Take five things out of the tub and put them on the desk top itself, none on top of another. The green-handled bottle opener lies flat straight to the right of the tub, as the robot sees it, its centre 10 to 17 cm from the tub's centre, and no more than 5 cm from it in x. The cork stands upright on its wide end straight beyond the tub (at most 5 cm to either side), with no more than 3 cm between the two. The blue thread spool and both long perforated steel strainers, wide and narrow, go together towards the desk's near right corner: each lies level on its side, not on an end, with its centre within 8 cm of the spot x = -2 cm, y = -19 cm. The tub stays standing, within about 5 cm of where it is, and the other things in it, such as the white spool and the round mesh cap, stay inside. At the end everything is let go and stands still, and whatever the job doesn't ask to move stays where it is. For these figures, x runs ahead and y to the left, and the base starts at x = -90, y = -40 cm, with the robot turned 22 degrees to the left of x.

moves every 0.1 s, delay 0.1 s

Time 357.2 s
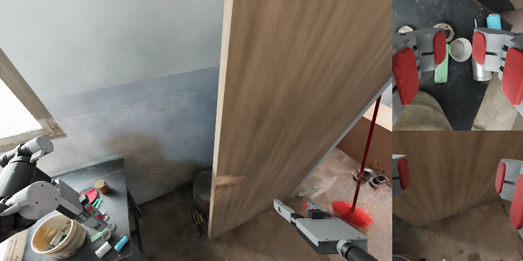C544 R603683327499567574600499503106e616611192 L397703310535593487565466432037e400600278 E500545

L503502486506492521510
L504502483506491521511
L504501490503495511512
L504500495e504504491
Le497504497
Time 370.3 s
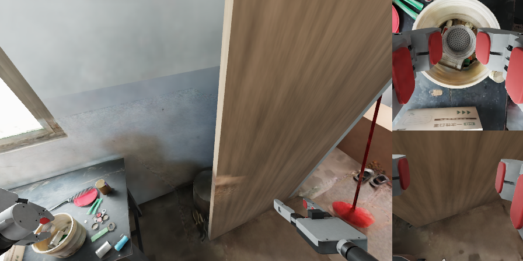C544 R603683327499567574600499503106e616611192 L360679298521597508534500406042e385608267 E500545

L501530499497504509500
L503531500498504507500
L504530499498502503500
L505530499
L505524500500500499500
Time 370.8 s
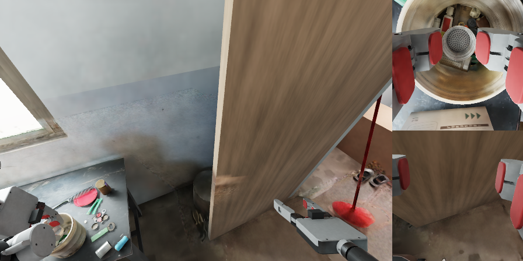C544 R603683327499567574600499503106e616611192 L360694300509599504529501404042e393614261 E500545

L505519499500501497500
L503516500501501496500
L503514500501501496500
L503514499501501495500
L503514500501501495500
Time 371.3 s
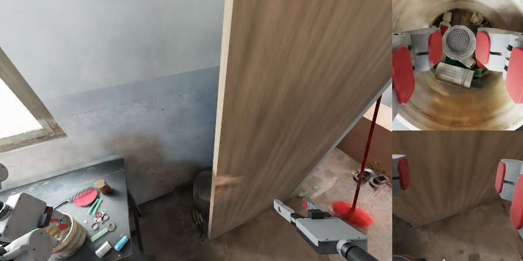C544 R603683327499567574600499503106e616611192 L363704300516599505527501404042e391615258 E500545

L502513500501501496500
L504514499501501495500
L502508499500501497512
L500501499500500499512
hold
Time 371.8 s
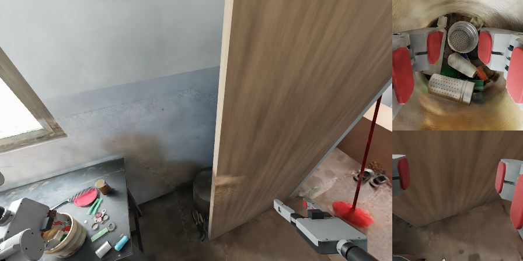C544 R603683327499567574600499503106e616611192 L365710300523597506525500403052e387615257 E500545

hold
hold
hold
hold
hold
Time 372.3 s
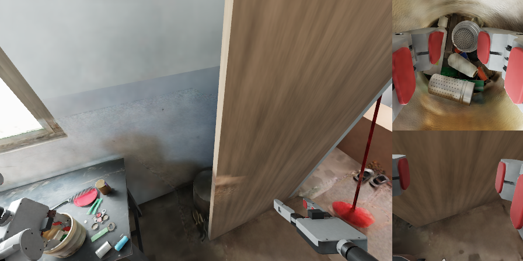C544 R603683327499567574600499503106e616611192 L364710300523597507526500403051e387615257 E500545

hold
hold
hold
hold
hold
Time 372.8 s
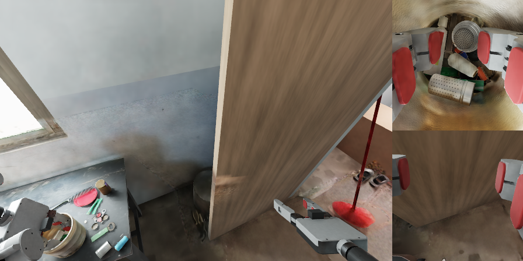C544 R603683327499567574600499503106e616611192 L364710300523597507526500403050e387615257 E500545

hold
hold
hold
hold
hold
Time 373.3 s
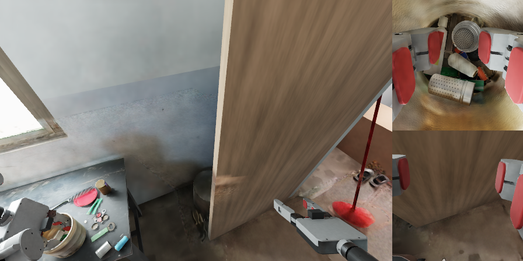C544 R603683327499567574600499503106e616611192 L364710300523597507526500403052e387615257 E500545

hold
hold
hold
hold
hold
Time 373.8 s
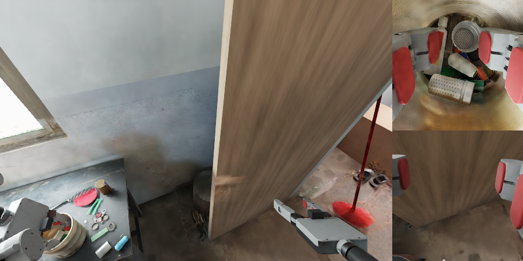C544 R603683327499567574600499503106e616611192 L364710300523597507526500403053e387615257 E500545

hold
hold
hold
hold
hold
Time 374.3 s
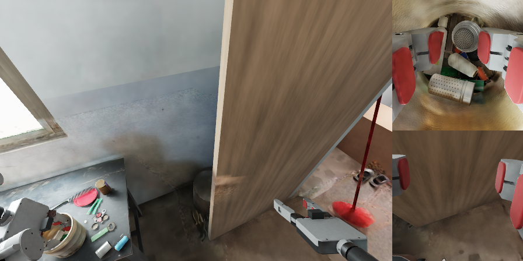C544 R603683327499567574600499503106e616611192 L364710300523597507526500403052e387615257 E500545

hold
hold
hold
hold
hold
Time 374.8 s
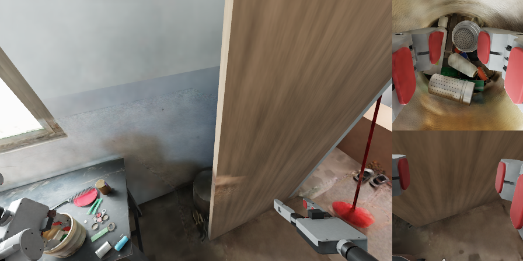C544 R603683327499567574600499503106e616611192 L364710300523597507526500403050e387615257 E500545

hold
hold
hold
hold
hold
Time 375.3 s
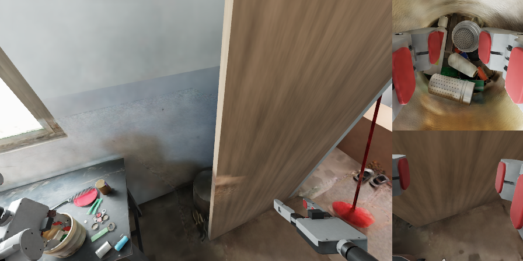C544 R603683327499567574600499503106e616611192 L364710300523597507526500403052e387615257 E500545

hold
hold
hold
hold
hold
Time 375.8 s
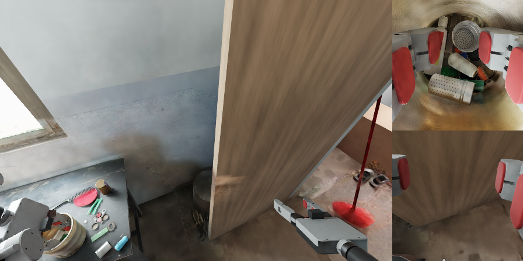C544 R603683327499567574600499503106e616611192 L364710300523597507526500403053e387615257 E500545

hold
hold
hold
hold
hold
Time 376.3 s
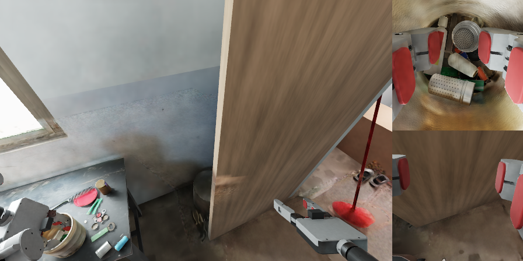C544 R603683327499567574600499503106e616611192 L364710300523597507526500403053e387615257 E500545

hold
hold
hold
hold
hold
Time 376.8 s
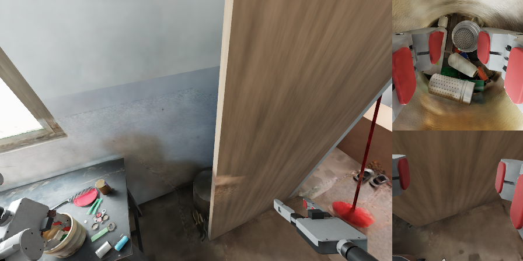C544 R603683327499567574600499503106e616611192 L364710300523597507526500403051e387615257 E500545

hold
hold
hold
hold
hold
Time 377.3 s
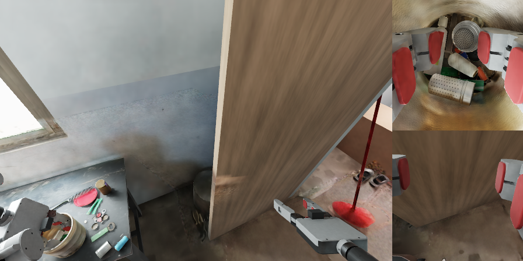C544 R603683327499567574600499503106e616611192 L364710300523597507526500403051e387615257 E500545

hold
hold
hold
hold
hold
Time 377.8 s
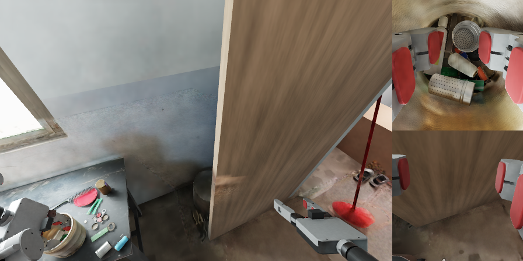C544 R603683327499567574600499503106e616611192 L364710300523597507526500403053e387615257 E500545

hold
hold
hold
hold
hold
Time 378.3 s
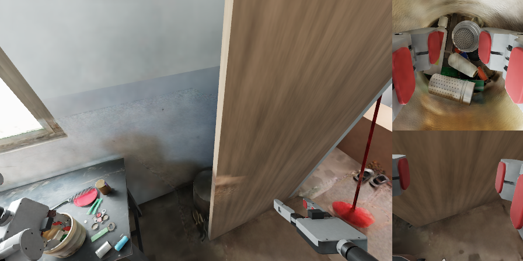C544 R603683327499567574600499503106e616611192 L364710300523597507526500403053e388615257 E500545

hold
L497489499498498506500
L495477498496496512500
L496472499496495514500
L495471500496495514500
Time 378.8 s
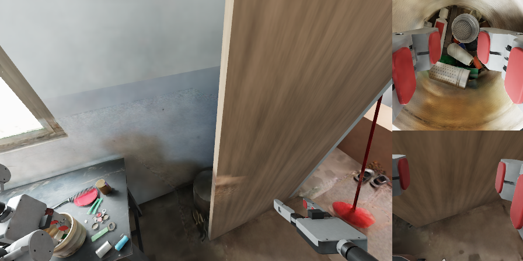C544 R603683327499567574600499503106e616611192 L362704299511599503531500405051e393615258 E500545

L496467501498493508505
L497464501500490503500
L494466501501488500500
L493468501501488498500
L488479500499477505500
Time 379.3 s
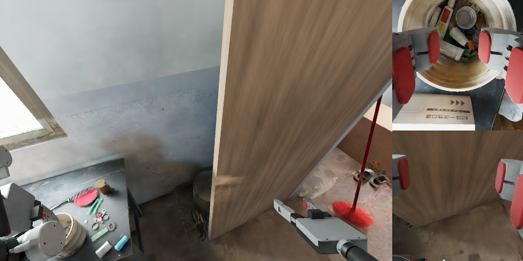C544 R603683327499567574600499503106e616611192 L360686298502600501546500411054e399613265 E500545

L483490500497466512500
L483494498496465513500
L482496498496465513500
L481497498496465514500e506492510
L480497498495465514505e499489513
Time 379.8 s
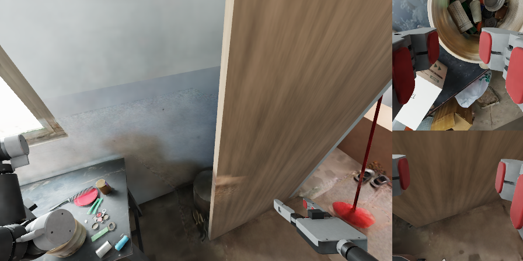C544 R603683327499567574600499503106e616611192 L349681296483598489590511458054e404608272 E500545

L481497498495465513507
L482498498496465513500
L487508499497478509500
L492518500498491504500
L496527499500496501500
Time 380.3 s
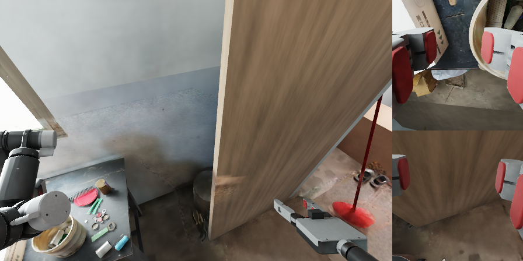C544 R603683327499567574600499503106e616611192 L340683296473591470595531508061e401601279 E500545

L499533499
L499531498
L498526498
L496521498
L494518497
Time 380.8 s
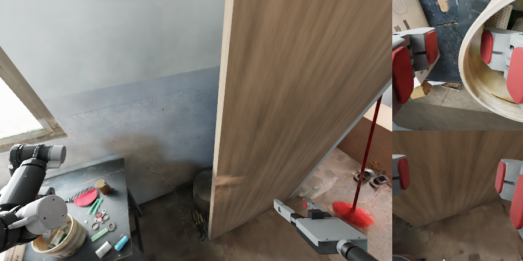C544 R603683327499567574600499503106e616611192 L339698296474592470595531510059e399603277 E500545

L496513498
L498509499
L500504500
hold
hold
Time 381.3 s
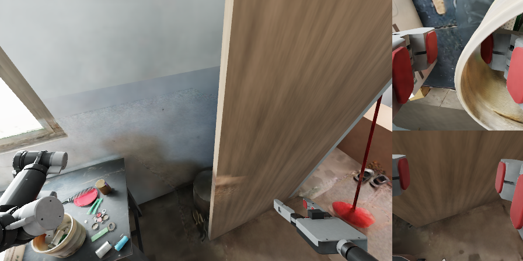C544 R603683327499567574600499503106e616611192 L338704295474592469595530511059e397604276 E500545

hold
hold
hold
hold
L500503500
L500505500500500501500
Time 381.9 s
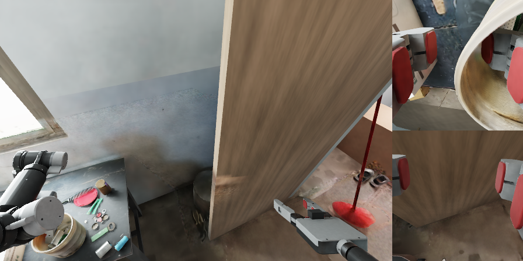C544 R603683327499567574600499503106e616611192 L338704295474592469595530511059e397604276 E500545

L503503501
L507502501500501500500
L508501501500502500500
L509501502
L509501502500502500500
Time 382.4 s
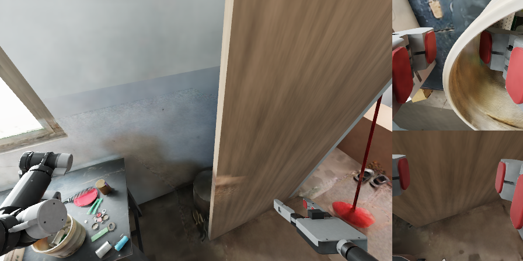C544 R603683327499567574600499503106e616611192 L340705297472591470594532509058e399605275 E500545

L509501501
L508501501500502500500
L508500500
L502496499502501499500
L496492498503501499500
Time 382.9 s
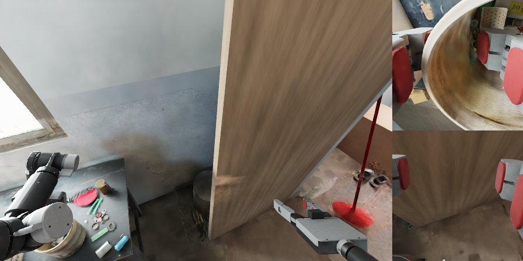C544 R603683327499567574600499503106e616611192 L344705298471591472595532506059e403607274 E500545

L491495497507500499506
L488499496511500498508
L487501494511500498505
L487501495510501498507
L492501496505500499500
